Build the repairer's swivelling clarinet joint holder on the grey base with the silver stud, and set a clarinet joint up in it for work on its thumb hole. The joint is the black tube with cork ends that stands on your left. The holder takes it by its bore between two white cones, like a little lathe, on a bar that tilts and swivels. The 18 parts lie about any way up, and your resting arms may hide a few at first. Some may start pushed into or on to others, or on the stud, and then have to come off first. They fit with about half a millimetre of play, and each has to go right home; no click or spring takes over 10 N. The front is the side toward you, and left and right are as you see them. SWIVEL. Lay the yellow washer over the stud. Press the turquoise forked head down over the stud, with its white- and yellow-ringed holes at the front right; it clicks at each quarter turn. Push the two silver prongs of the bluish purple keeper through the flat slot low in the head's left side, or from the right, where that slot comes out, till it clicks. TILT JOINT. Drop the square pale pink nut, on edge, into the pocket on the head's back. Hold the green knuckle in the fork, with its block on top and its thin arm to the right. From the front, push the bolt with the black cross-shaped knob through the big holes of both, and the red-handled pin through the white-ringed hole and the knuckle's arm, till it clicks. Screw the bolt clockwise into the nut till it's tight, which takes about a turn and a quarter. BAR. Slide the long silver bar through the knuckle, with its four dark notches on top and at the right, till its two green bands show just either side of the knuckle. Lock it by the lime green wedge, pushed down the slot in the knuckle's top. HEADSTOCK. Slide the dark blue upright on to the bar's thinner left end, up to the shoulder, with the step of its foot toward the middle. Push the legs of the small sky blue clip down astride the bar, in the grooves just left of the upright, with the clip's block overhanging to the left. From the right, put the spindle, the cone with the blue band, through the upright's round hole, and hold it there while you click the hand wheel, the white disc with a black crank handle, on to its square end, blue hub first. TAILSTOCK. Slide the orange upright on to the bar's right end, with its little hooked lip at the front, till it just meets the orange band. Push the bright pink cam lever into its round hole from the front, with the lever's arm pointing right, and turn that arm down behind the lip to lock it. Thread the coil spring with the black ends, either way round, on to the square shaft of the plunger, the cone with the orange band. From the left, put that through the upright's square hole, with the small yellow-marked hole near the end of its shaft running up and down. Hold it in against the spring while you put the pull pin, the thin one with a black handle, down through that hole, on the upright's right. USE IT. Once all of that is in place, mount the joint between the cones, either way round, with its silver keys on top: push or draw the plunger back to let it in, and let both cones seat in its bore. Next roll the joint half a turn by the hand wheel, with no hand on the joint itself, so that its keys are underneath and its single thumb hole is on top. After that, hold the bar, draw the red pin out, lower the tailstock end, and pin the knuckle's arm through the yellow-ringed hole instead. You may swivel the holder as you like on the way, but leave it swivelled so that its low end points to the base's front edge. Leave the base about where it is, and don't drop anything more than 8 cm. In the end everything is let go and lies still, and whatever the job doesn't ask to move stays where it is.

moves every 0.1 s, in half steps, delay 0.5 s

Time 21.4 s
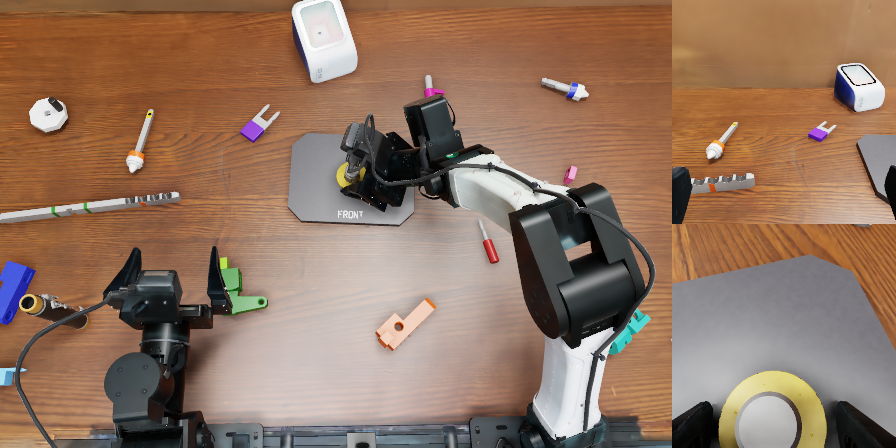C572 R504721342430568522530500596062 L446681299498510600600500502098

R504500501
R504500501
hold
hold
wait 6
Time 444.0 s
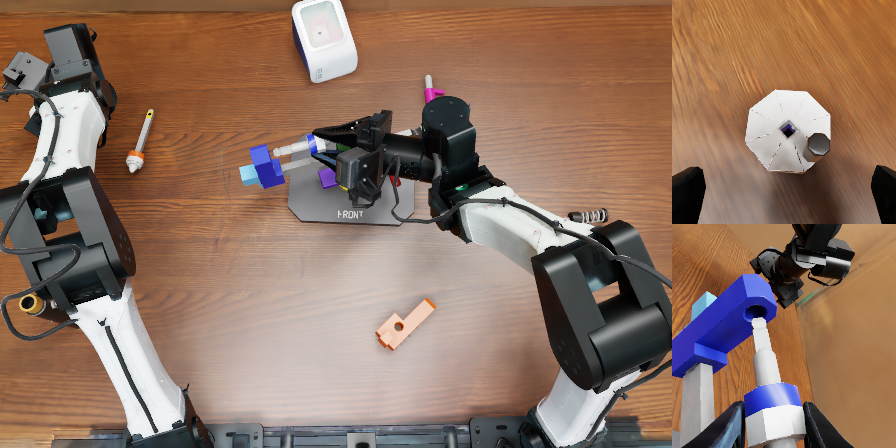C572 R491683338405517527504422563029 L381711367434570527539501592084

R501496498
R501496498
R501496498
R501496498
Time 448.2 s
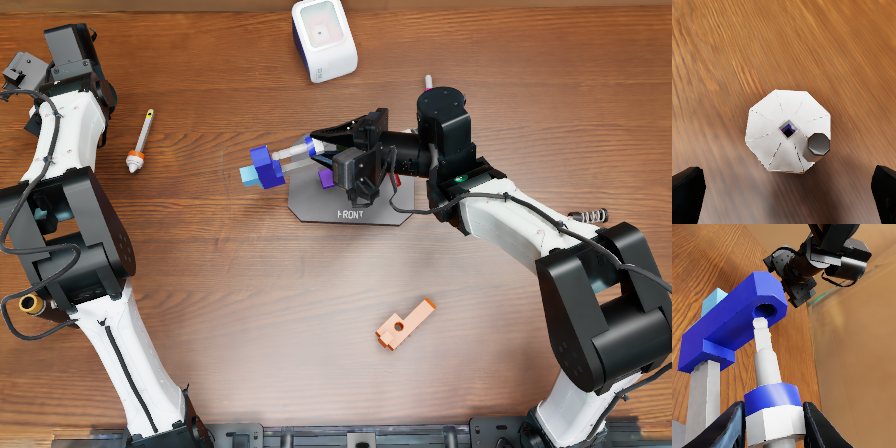C572 R490683338405523523497422562029 L381711367434570527539501592084

hold
hold
hold
R499502502
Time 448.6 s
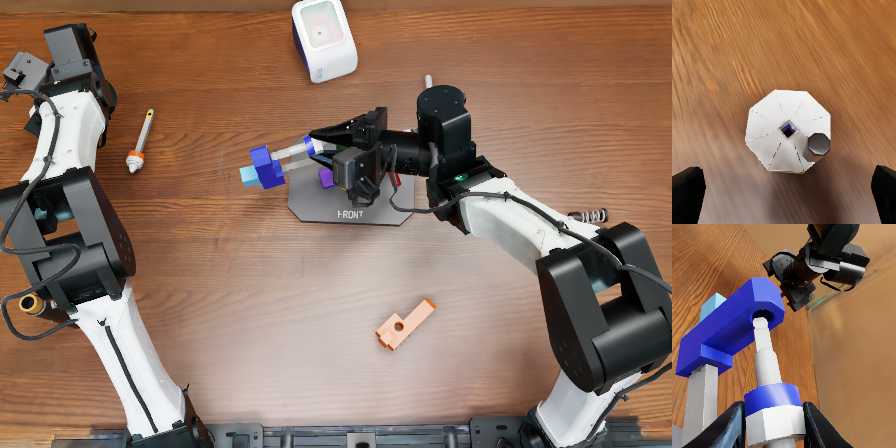C572 R490683338405522522496422562029 L381711367434570527539501592084

R500500500
hold
R501500498
R498500499
R497500498
R497502498
R496502499
R494502498
R492502497
R489502498
R488504499
R490504500
R493504503
R495506504
R496506502
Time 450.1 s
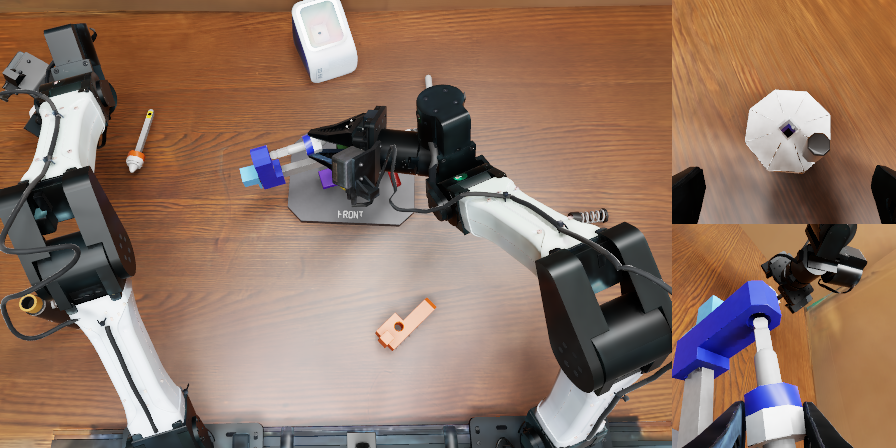C572 R490682338405521522497421561029 L381711367434570527539501592084

R496506502
R496506502
R497504501
R499504502
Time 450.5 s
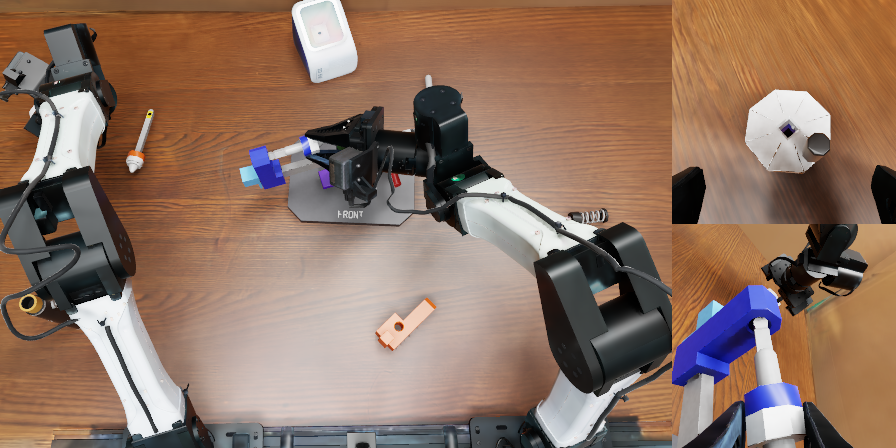C572 R489682337405521522496421561028 L381711367434570527539501592084

R500504500
hold
hold
hold
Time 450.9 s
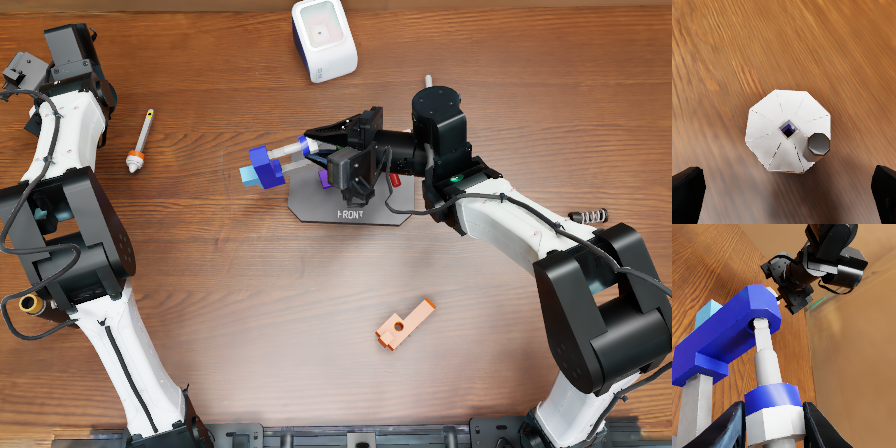C572 R488682338405521523497421562028 L381711367434570527539501592084

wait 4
R506502502501496498490
R509500504
R509498504
R508498498501494498490
R507498497
R507498497
R508496498
R502498497
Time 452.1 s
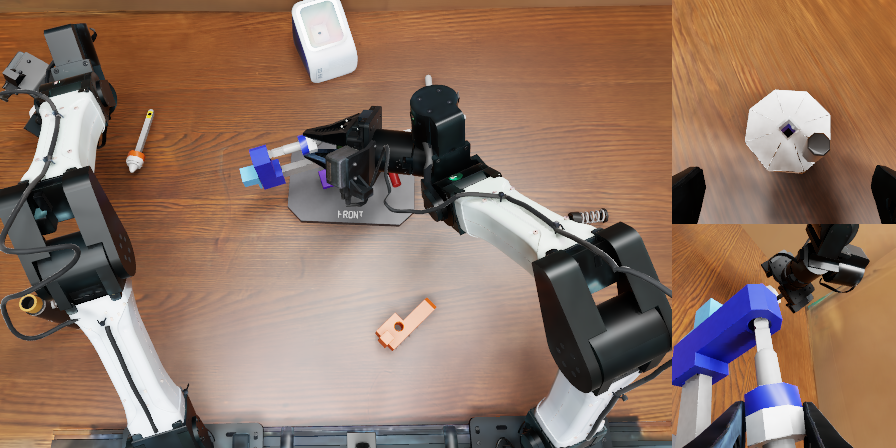C572 R488682338405522523496422562028 L381711367434570527539501592084

R499496494
R496498495
R493498495
R492498497
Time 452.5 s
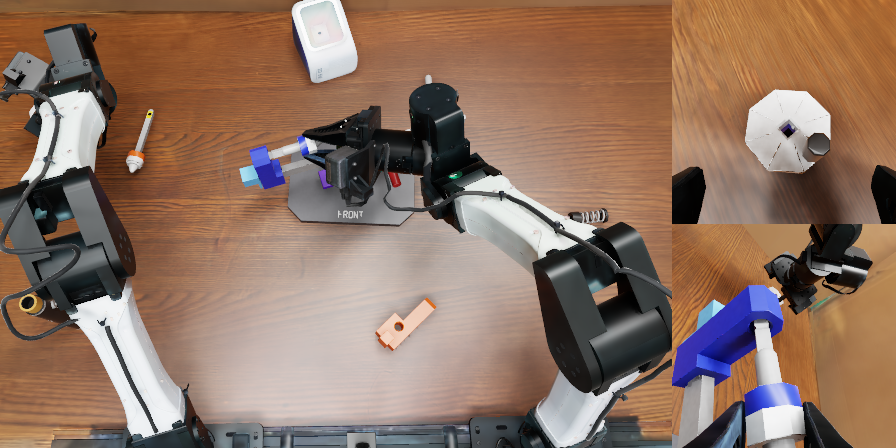C572 R488682338405523521495422562028 L381711367434570527539501592084

R494498498
R494498501
R496498499
R496498499
R496498499
R496500499
R496498499
R496498499
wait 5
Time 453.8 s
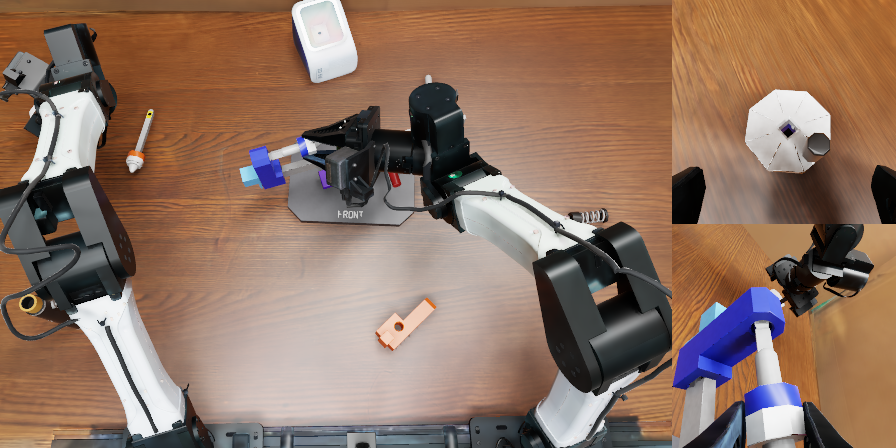C572 R488682337405523520494422562028 L381711367434570527539501592084

R498500499
R497500498501500498490
R495500497
R494500498
R494500498
R494500498
R491502496
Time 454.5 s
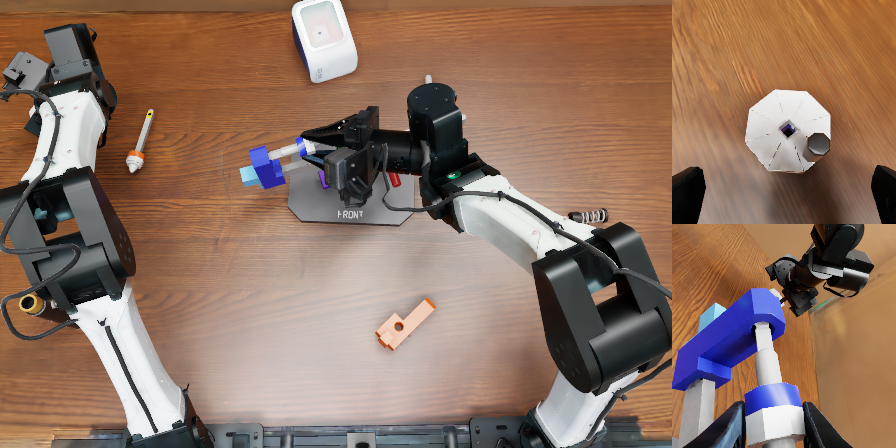C572 R487682337405523521494421562028 L381711367434570527539501592084

R486502495
R488502497
R488502497
R488502497
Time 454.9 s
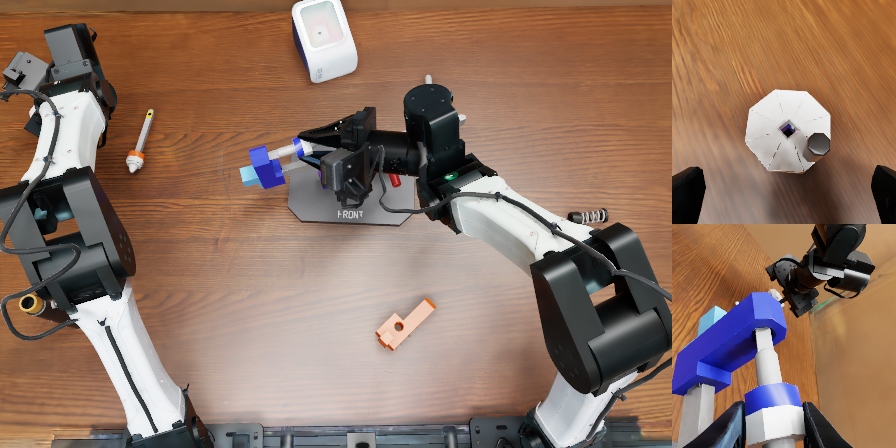C572 R486682337405523521494421561028 L381711367434570527539501592084

R488502497
R487502498
R487502498
R488502499
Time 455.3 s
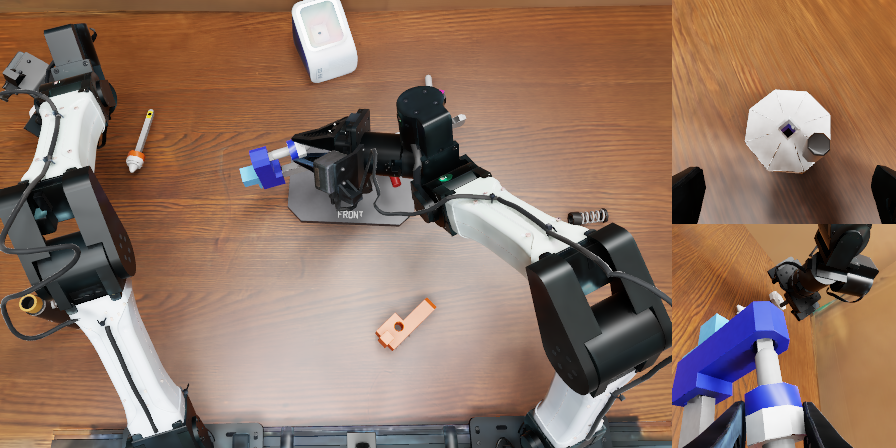C572 R484682336405523520494421561028 L381711367434570527539501592084

R488502497
R487502498
R488502499
R487502498
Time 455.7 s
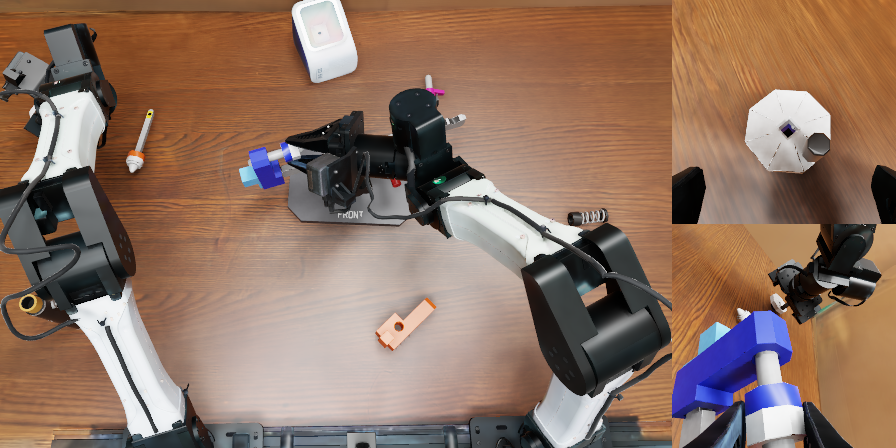C572 R482682335405524520493421561028 L381711367434570527539501592084

R487502498
R488502497
R489502495497498501490
R491502492
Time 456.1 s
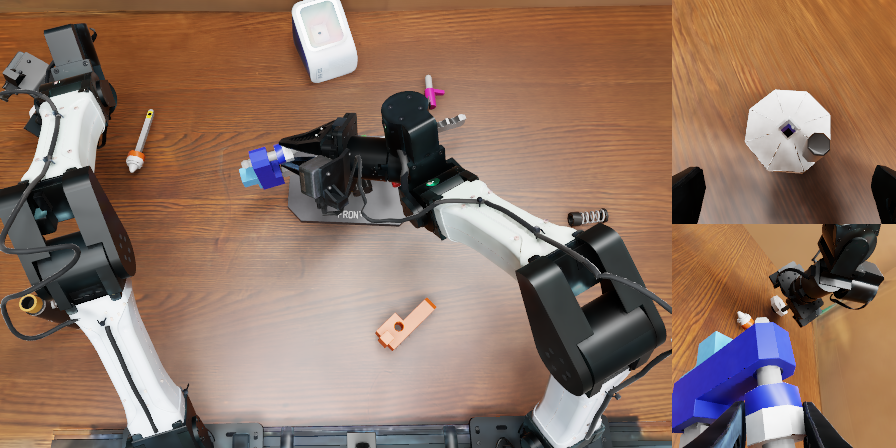C572 R480682334405524520493421561028 L381711367434570527539501592084

R491500489497494501490
R490500483497492501490
R487498479499490502490
R485498475498488503490
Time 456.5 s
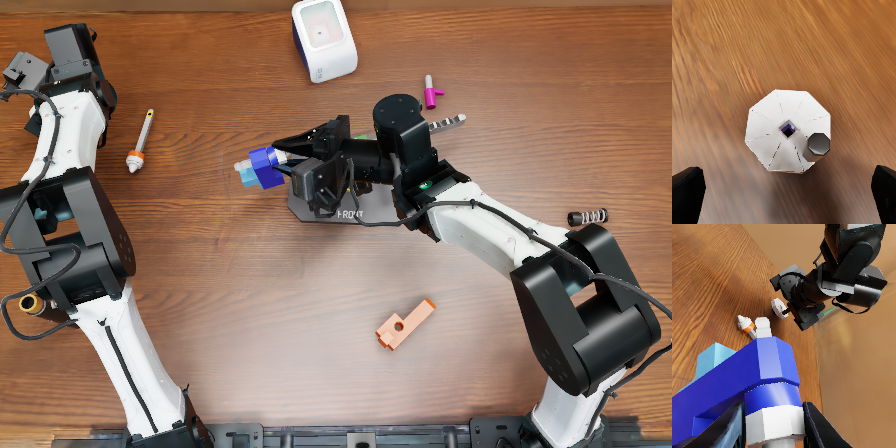C572 R478682334405524520493421561028 L381711367434570527539501592084

R481498470496486502490
R481496468498486503490
R481494468498486503490
R481496468498486503490
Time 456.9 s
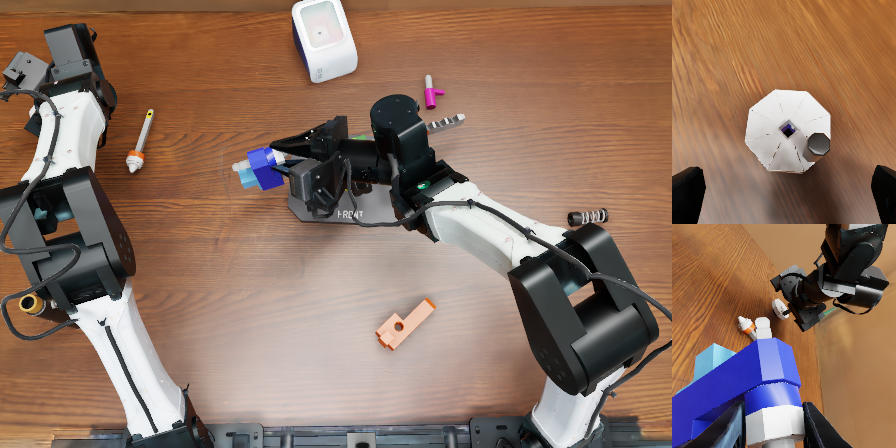C572 R477683334405524520493421561028 L381711367434570527539501592084

R483494469498486503490
R483496469498486503490
R483494469498486503490
R483496469498486503490
R483496469498486503490
R483496472498486503490
R484496474499488502490 L496500499
R484498477499490502490 L491502499
R484498477499490502490 L493502500
R484498477499490502490 L496502502
R484498477499490502490 L496504502
R484498477499490502490 L496502502
R484498477499488502490 L496502502
R484498477499490502490 L496502502
R484496477499490502490 L497502501
R484496477499488502490
R484496477499488502490
R484496477499490502490
R485496475499488502490
R485496475499488502490
R485496475499490502490
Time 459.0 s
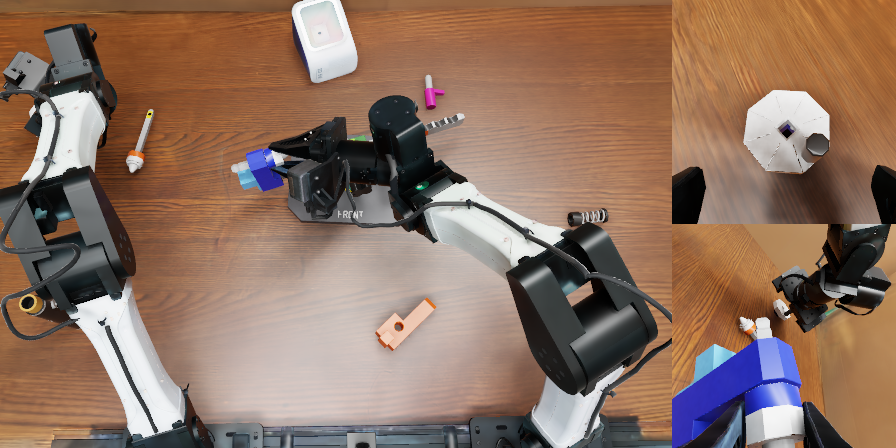C572 R477683333405524520493421561028 L381711367434570527539501592084

R485496475499488502490
R485498475499490502490
R484496477499490502490 L482518505499506497500
R485496475499490502490 L472530510499512497500
R485496475499490502490 L468540507497514498500
R485498475499488502490 L482532502494512498500
R485496475499488502490 L492526504494510498500
R485496475499490502490 L496522509497506498500
R485496475499488502490 L492522509
R485496475499490502490 L488512511
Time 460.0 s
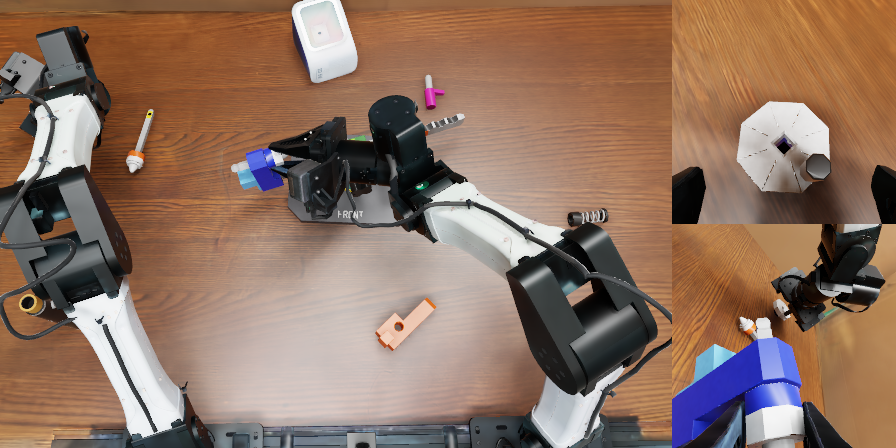C572 R477683333405524520493421561028 L377714368436570531542498591084

R485496475499490502490 L484498516
R485498475499490502490 L485486521506502502500
R485498475499488502490 L485488521506502502500
R485498475499488502490 L486492520505502503500
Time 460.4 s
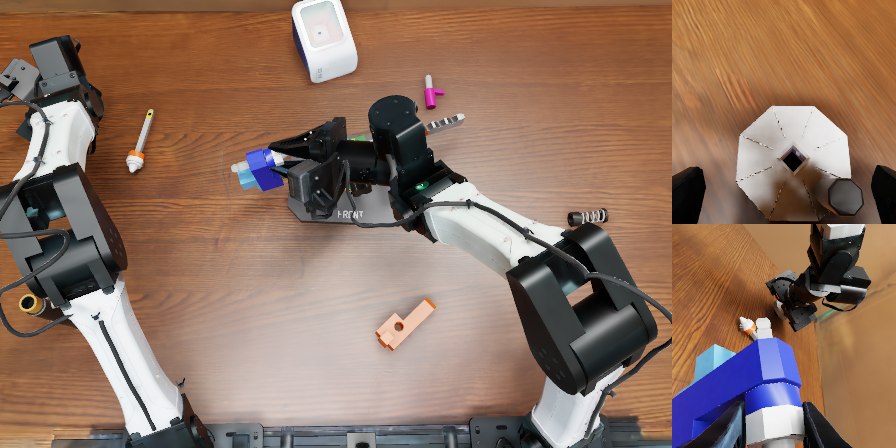C572 R477683333405524520493421561028 L376719368438572531545501589084

R485496475499490502490 L490492515
R485496475499490502490 L494488513
R485498475499488502490 L495484511
R485498475499490502490 L495484511
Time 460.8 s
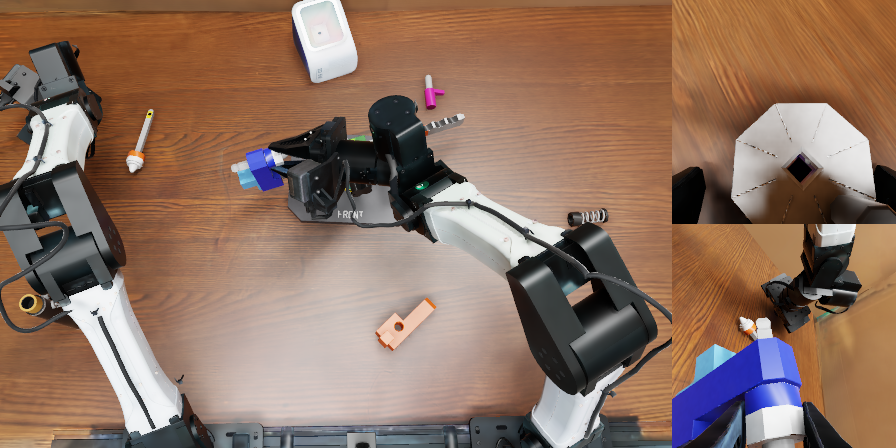C572 R477683333405524520493421561028 L374722369438573530545502589084

R485496475499490502490 L495484511
R485498475499490502490 L495484511
R485498475499488502490 L496486509
R485496475499488502490 L498490506
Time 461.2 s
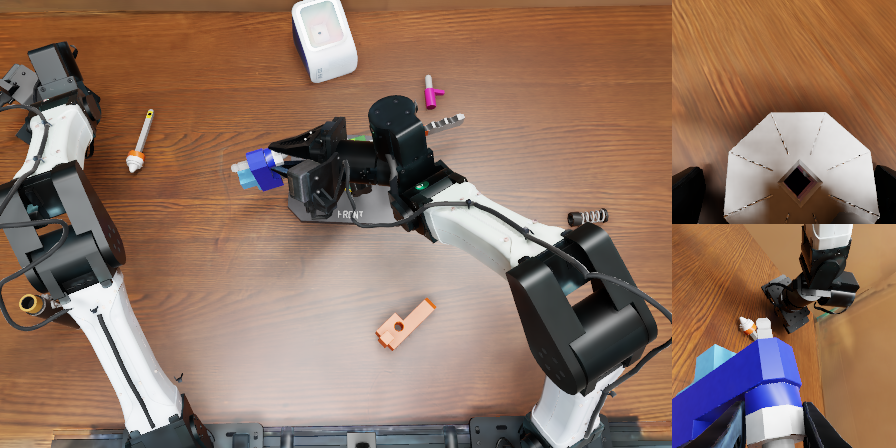C572 R477683333405524520493421561028 L373723369438572530546502589084

R485496475499490502490 L501496503
R485496475499490502490
R485496475499490502490
R485496475499490502490
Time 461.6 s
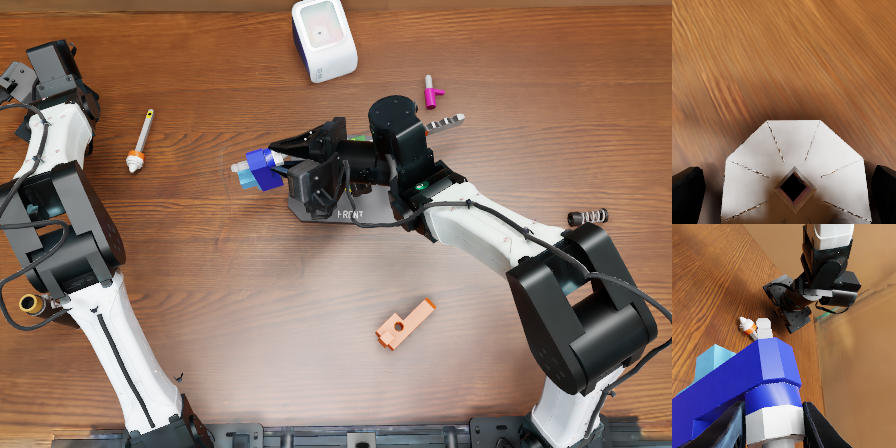C572 R477683333405524520493421561028 L372722370438572531546501589084

R485498475499490502490 L500498500501500498460
R485498475499488502490 L500500500501500498460
R485498475499488502490 L500500500500500500460
R485496475499490502490 L500498500500498500460
R485496475499490502490 L500498500500498500460
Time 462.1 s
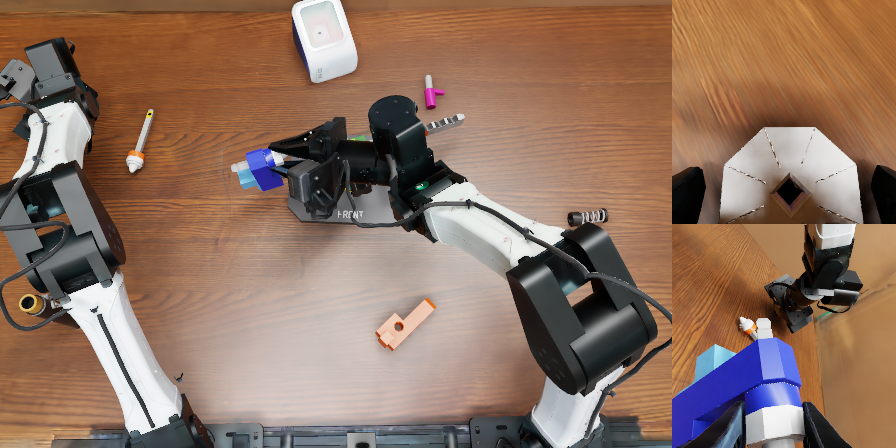C572 R477683333405524520493421561028 L372722371437571532546501589084

R485498475499490502490 L500498500500498500460
R485498475499490502490
R485498475499490502490 L501502496
R485498475499490502490
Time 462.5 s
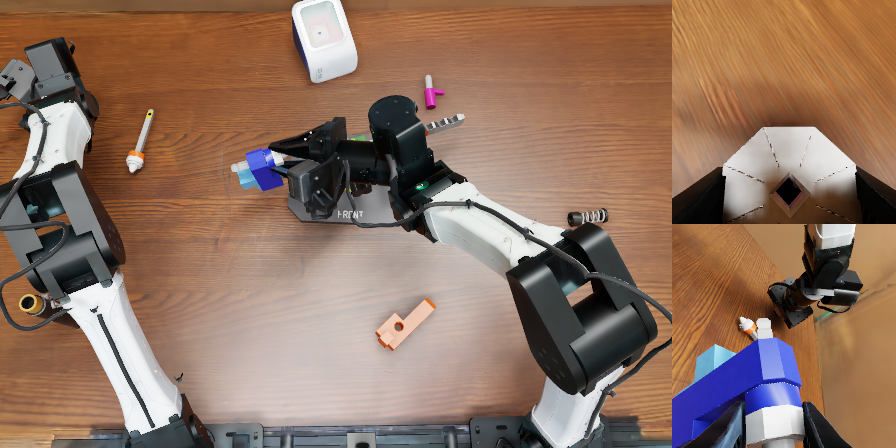C572 R477683333405524520493421561028 L372722371438571532546500589057

R485498475499490502490
R485498475499490502490
R485496475499488502490
R485498475499490502490
